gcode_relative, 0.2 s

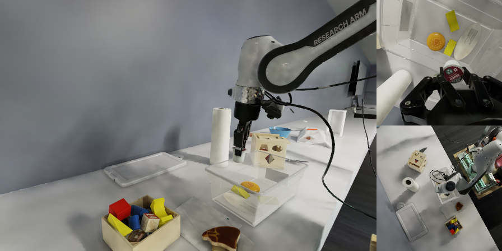R 453 60 167, 15 -10 -98, -31 94 -15, 44. Camera 135 594 359, 72 -67 -19, -67 -74 3

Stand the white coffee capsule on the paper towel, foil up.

G91 G1 X2.4 Y27.1 Z5.4 A0.1 B-0.2 C4.6 S3.2
